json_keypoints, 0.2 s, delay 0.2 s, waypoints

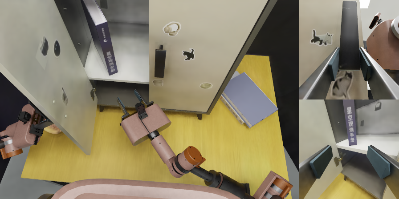R 422 100 368, 80 59 -2, 59 -80 -14, 62. L 297 304 472, 1 -77 63, -100 -2 0, 30. Camera 60 1 1103, 44 3 -90, 7 -100 0
{"right": {"points": [325.4, 28.6, 370.4, 397.9, 132.7, 373.9, 446.0, 67.0, 362.6]}, "left": {"points": [295.3, 396.4, 395.5, 271.8, 303.3, 471.7, 321.9, 304.1, 471.7]}}

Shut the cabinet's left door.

{"right": {"points": [328.8, -97.0, 325.2, 398.7, 8.9, 324.2, 448.9, -56.5, 320.0]}, "left": {"points": [295.2, 396.1, 395.2, 286.9, 303.5, 471.7, 306.9, 303.8, 471.7]}}
